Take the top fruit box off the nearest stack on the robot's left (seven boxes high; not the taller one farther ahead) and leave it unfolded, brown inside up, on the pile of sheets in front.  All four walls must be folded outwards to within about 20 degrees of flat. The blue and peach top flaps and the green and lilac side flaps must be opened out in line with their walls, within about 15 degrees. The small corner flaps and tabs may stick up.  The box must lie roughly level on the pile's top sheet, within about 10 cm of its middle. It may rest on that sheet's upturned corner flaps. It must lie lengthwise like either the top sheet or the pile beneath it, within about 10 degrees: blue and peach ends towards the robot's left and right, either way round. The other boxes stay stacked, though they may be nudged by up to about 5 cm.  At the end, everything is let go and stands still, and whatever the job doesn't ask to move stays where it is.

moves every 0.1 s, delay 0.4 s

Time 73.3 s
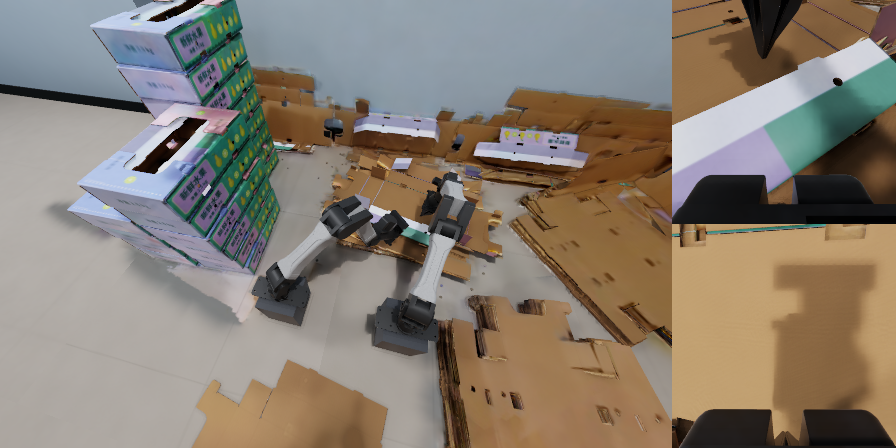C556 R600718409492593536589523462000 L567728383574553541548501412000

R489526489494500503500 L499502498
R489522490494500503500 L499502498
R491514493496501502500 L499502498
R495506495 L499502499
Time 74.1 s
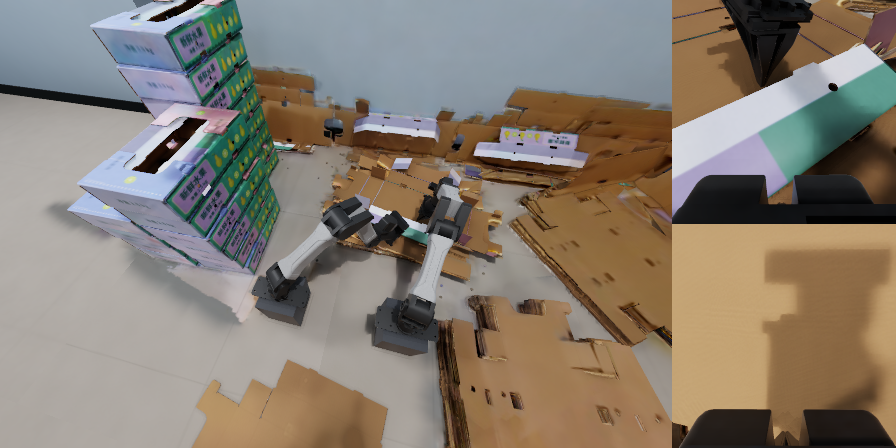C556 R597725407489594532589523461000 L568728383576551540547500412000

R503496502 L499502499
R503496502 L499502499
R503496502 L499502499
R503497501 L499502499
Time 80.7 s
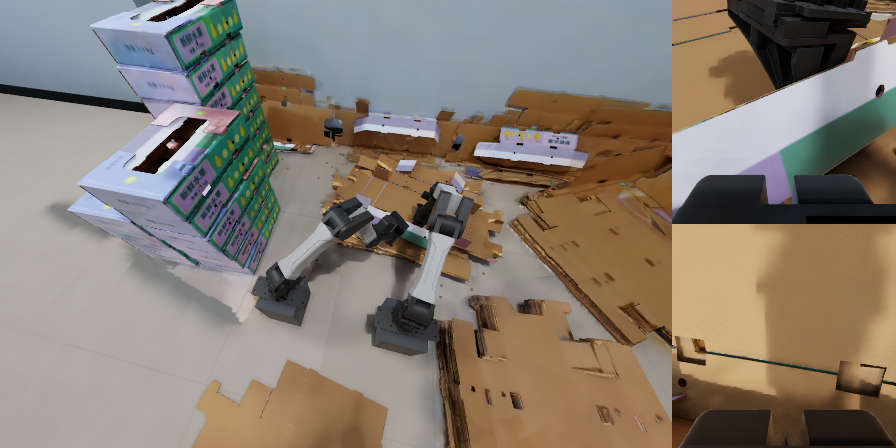C556 R583719386478597507586523454000 L569728383576550540547500412000

R497482507507500498500
R500483511507500498500
R500484512507500498500
R500484512506500499500
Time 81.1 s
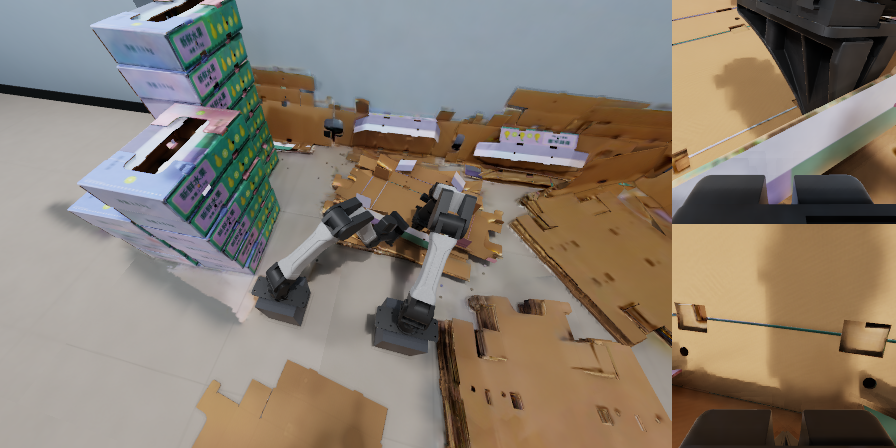C556 R580715381476597504585523453000 L569728383576550540547500412000

R500484511506500499500
R500484511506499499500
R500484511506499499500
R500485511505500499500
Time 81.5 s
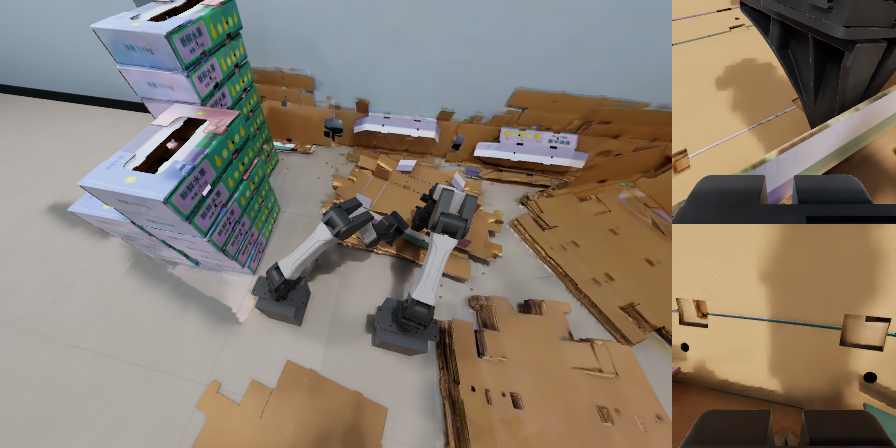C556 R579715380477597505585523453000 L569728383576550540547500412000

R500490509504500499500
R501495506
R501499504
R502500503
R502500503
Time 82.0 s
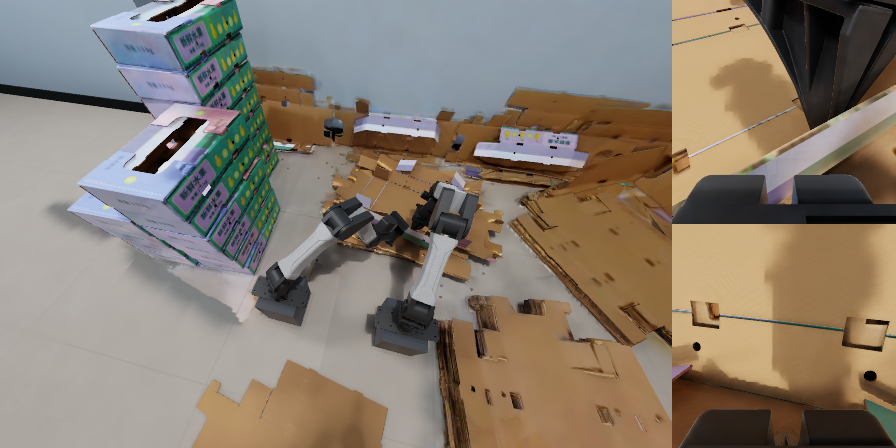C556 R579711381477597508586524454000 L569728383576550540547500412000

R502500503
R502500503
R502500503
R502500502
R501501501
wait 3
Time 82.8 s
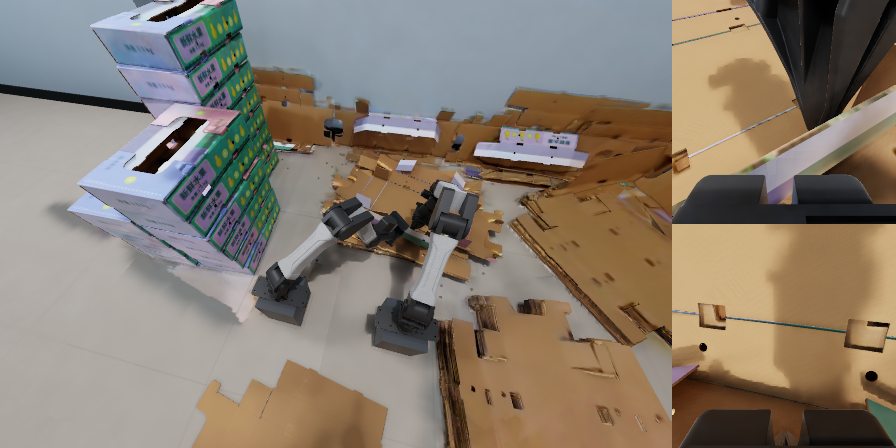C556 R579710382478597509586524454000 L569728383576550540547500412000

hold
hold
hold
L499499500
L499498499
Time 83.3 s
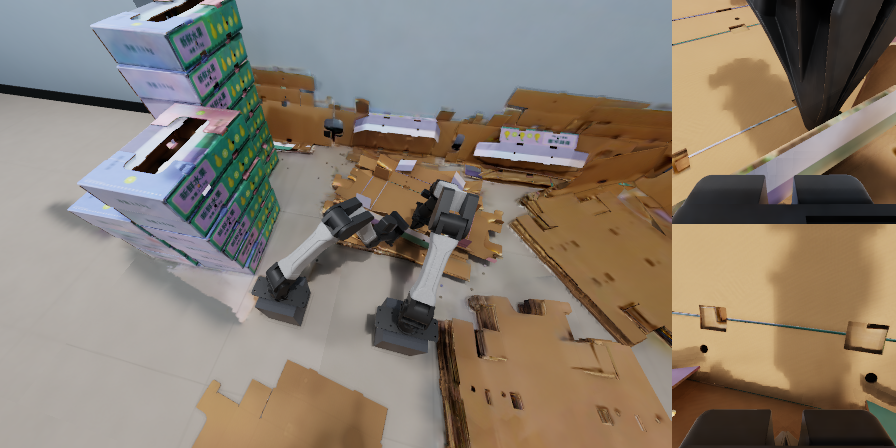C556 R579710382478597509586524455000 L569728383576550540547500412000

L496495498
L494491497
L486483493
L478475490
L469462490499499502500
R500501499 L467450494
R501501500502500497500 L464435504499494500500
R501502501505501495500 L467420515500491498500
R501503502509501490500 L468405529500486498500
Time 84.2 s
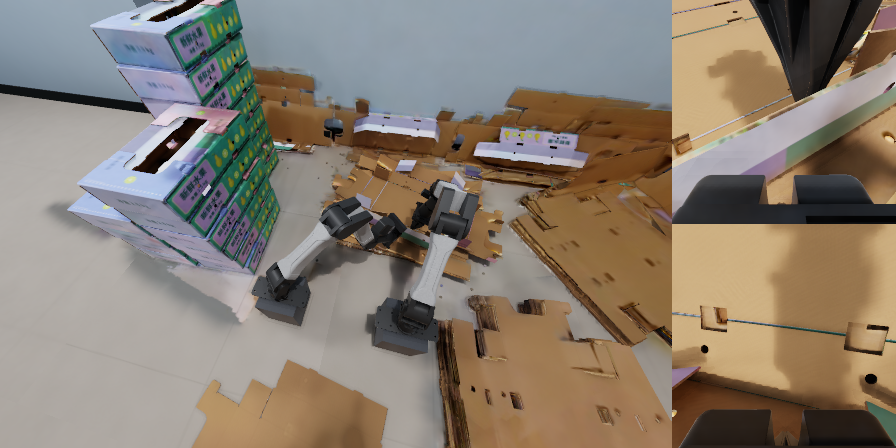C556 R579710383478597510586524455000 L563728379575554539546500411000

R502500505513502485500 L465399537499482499500
R505498511518502480500 L460404540497480503514
R507497517521503477500 L453414539494479507510
R509498517522504476500 L453419545493478510530
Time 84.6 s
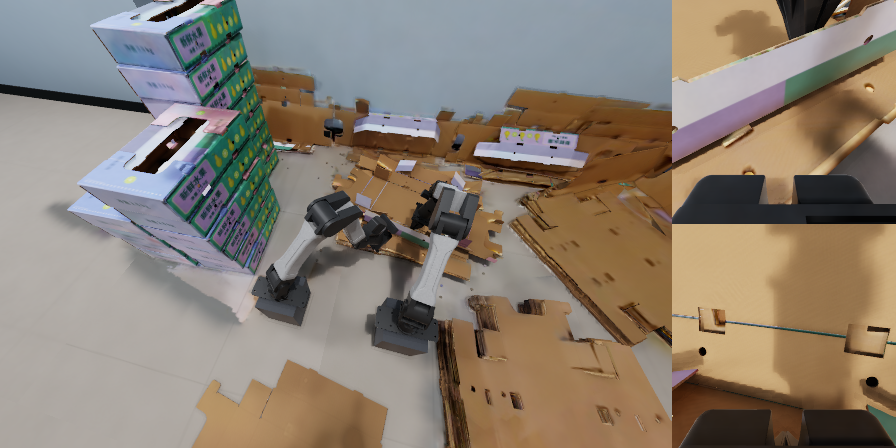C556 R579712382479597512586524454000 L547721371566566535548497412000

R510498516522505475500 L453418549493478511517
R510497513521506475500 L453415551494478512533
R509495512521507475500 L451413549494478512520
R507494509520507477500 L453421543495480512527
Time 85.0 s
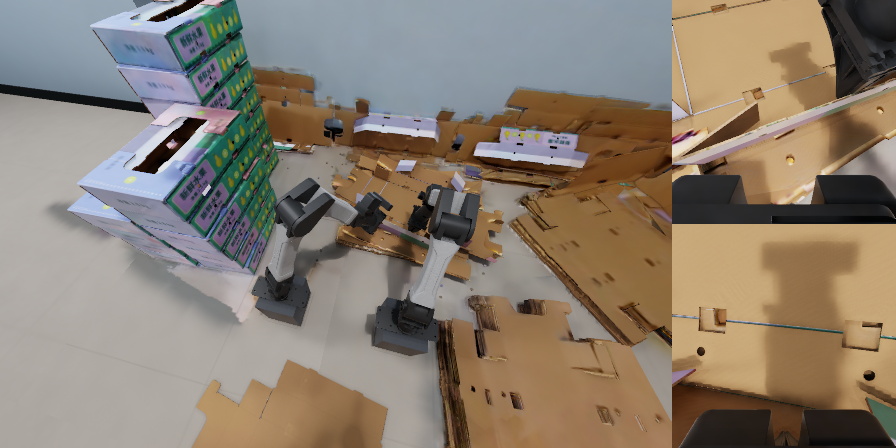C556 R577712381493597525588517456000 L535699379556574538561493421017

R505494505519507480500 L454437536494482512513
R502497498515506485500 L460462523494486512513
R499499492512505489500 L466477514495489510500
R497503488509504492500 L475483509499492507500
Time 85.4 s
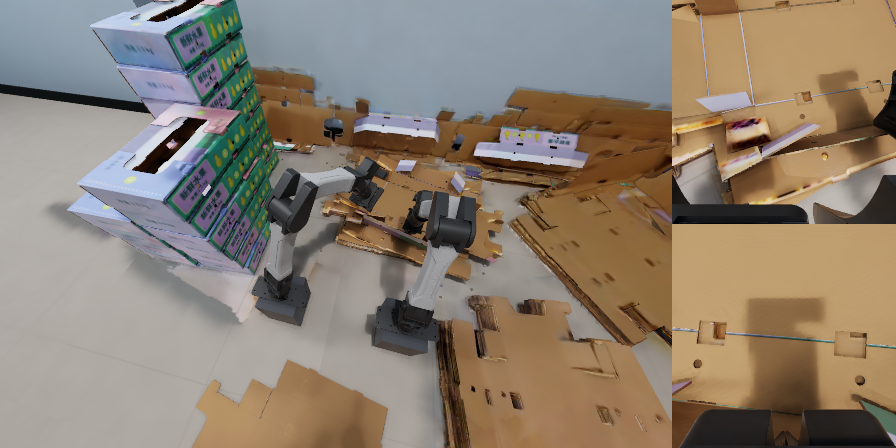C556 R576714380514590541590506456000 L524676393539584538576494435058

R494506486506503494500 L484481511504494503500
R493509485504502496500 L491477517508495499500
R492512483503502497500 L495475522511495497500
R492516484503502497500 L497475525512495496500
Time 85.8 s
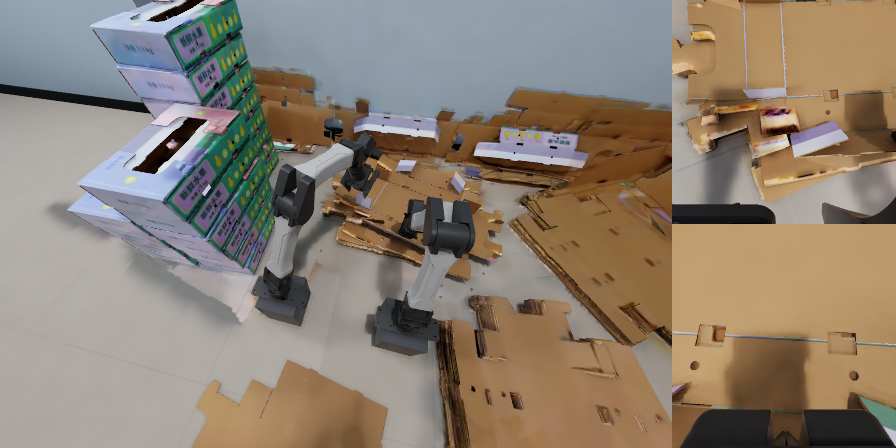C556 R574715377526582551589500454000 L516667399525591532583496444071

R492521484502502497500 L498474526512496496500
R494525487501502498500 L499475524512496496500
R497531488 L501479519510497496500
R499532487498502498500 L503486512507499497500
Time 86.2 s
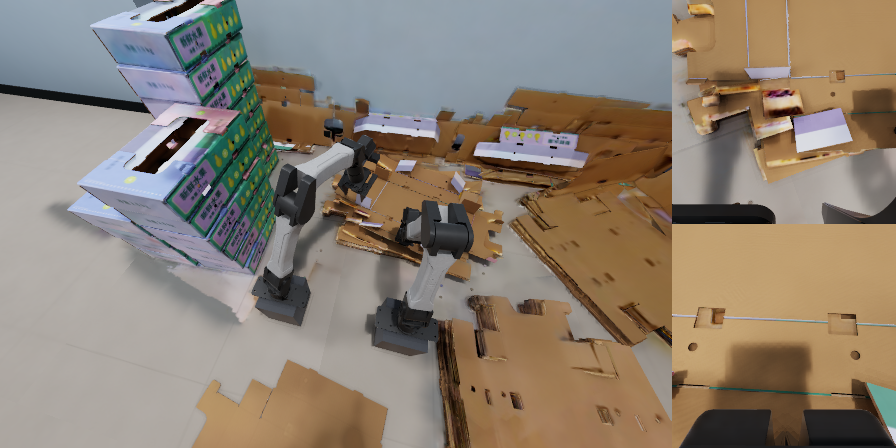C556 R571718373528580554588500453000 L513668396521594527584497445071

R500529488497502498500 L504488506505500497500
R500521490497501498500 L504489504504500497500
R501515492498501498500 L503490502503501497500
R501509493498501498500 L502492501502501498500
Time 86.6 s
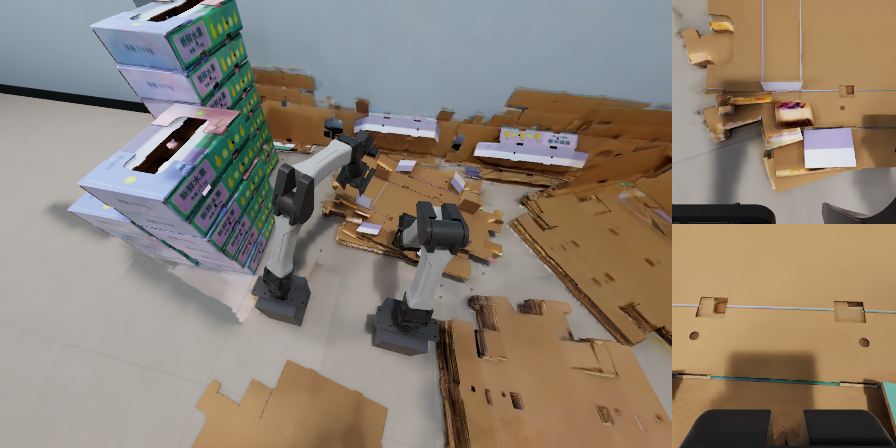C556 R568723370529577557588501453000 L511665401520592534586501448071

R501506494498501498500 L502495499
R502496496500501497500
R504486501503501497500 L501502499
R506468500504501497500 L501502499
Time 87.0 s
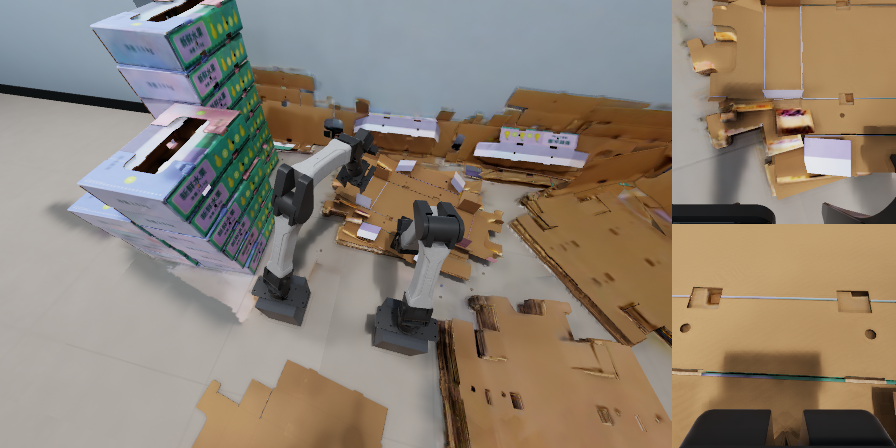C556 R568726370529576557588502452000 L512663402522590537586501449071

R507452499505501496500 L501502499
R510441488502501497500 L501502498
R511442474497501498500 L500503498
R520452457489501499514 L500503498
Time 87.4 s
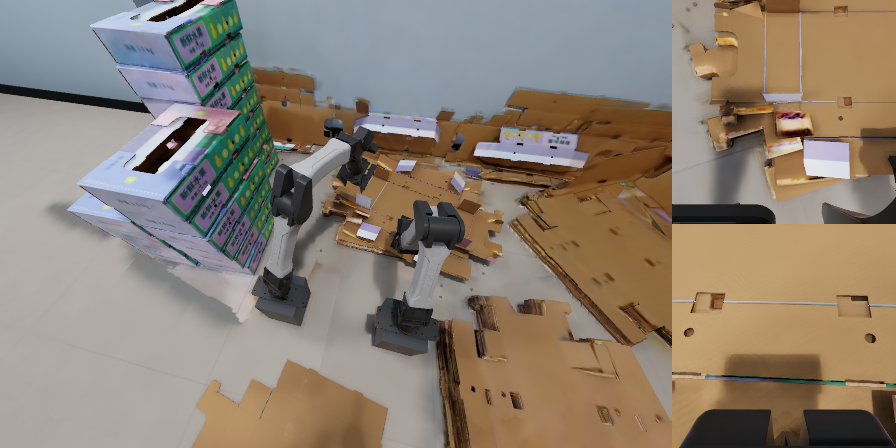C556 R568724371530575559588503452000 L512662402522590538586501449071

R529463447483501501510 L500503498
R540474441477500503524 L500503498
R545475443475498506511 L500503499
R547472446475496507526 L499503499
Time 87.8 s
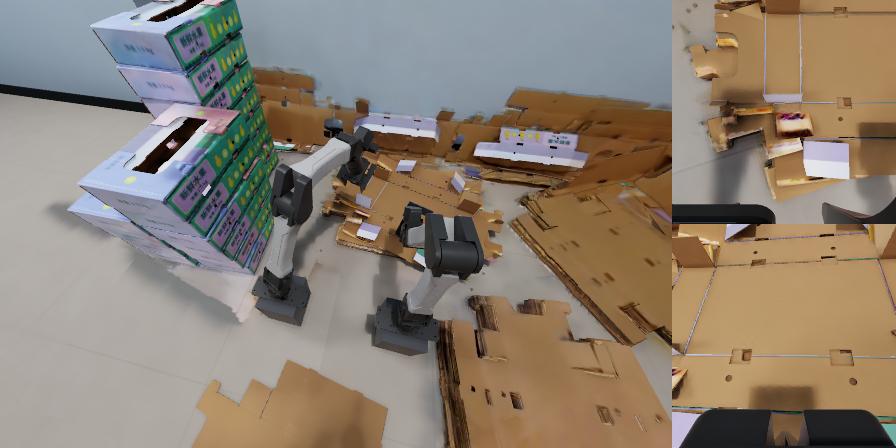C556 R570699375532564570587508452000 L513662403523589539586500449071

R545470446476494509514 L499502499
R541470446477492510525 L499502499
R538471446477492511513 L500502499
R531477451478492512521 L500502499
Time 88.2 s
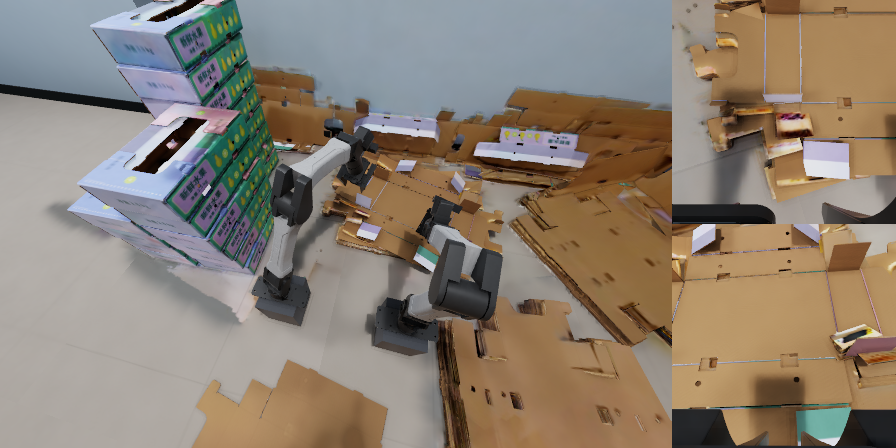C556 R588683363537570561583504445030 L513662403523589539586500449071

R525486455478492513510 L500502499
R511500462480492514512 L499502499
R502506469483493513500 L499502499
R492512478487493511500 L500502499
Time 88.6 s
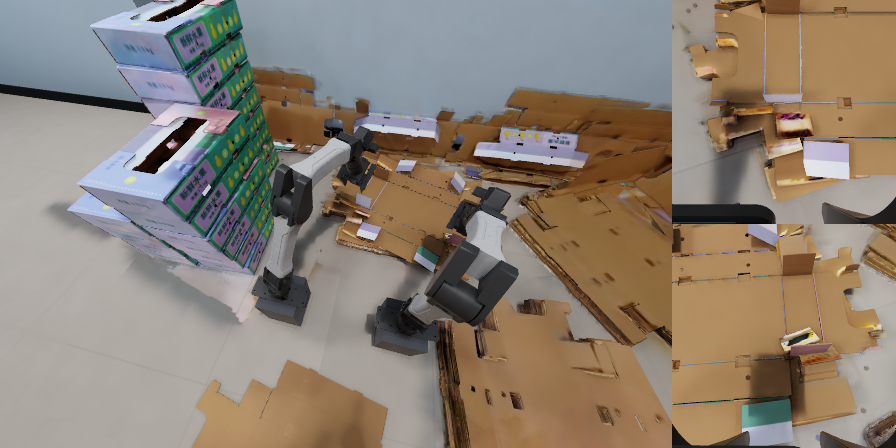C556 R609666352537578551582499442061 L513662403523589539586500449071

R489513485490495509500 L500502499
R491513490493496508500 L500502499
R494511492494497506500 L499503499
R496510494495497506500 L499503498
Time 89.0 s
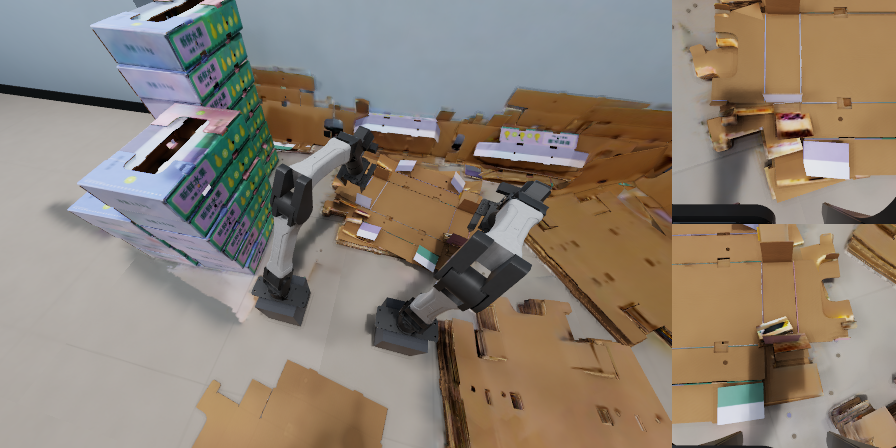C556 R618659344532584543583497444072 L513662403523589539586500449071

R497510495495498505500 L499503498
R498508495496499504500 L499503498
R498505496498499503500 L499503499
R499501498 L499503499
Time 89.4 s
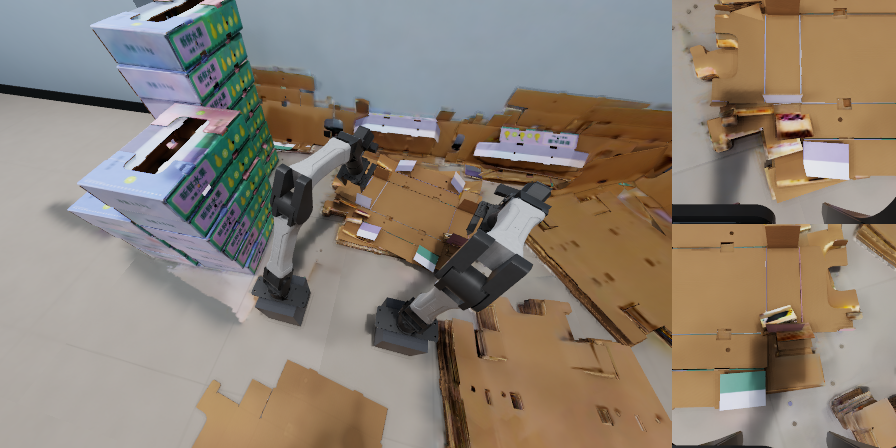C556 R616660342527588540585498447072 L513661403523589539586500449071

L499502499
L500502499
L500502499
L500502499
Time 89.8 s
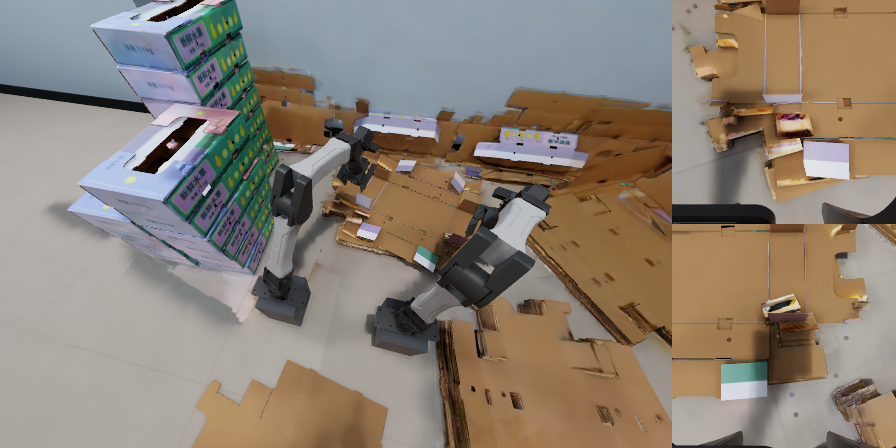C556 R615663341523590537586499448072 L513661403523589539586501449071

L500502500
L500502500
L500502500
hold
L500502500
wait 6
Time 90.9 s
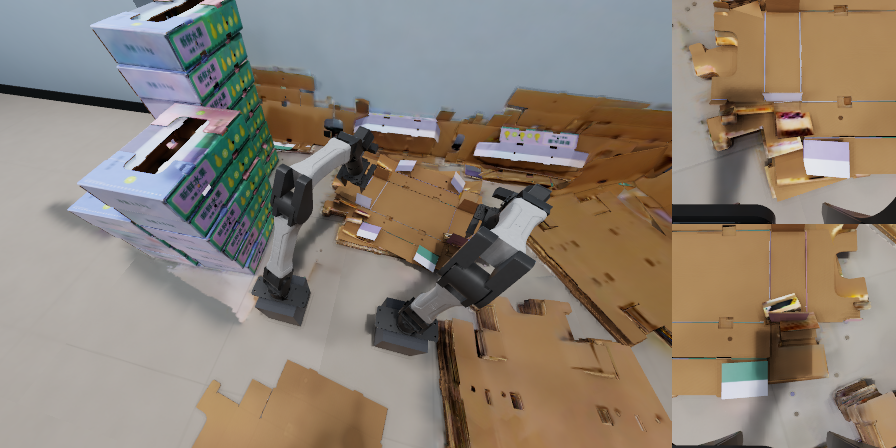C556 R615663340522590537586500449072 L512662402522590538586501448071

done
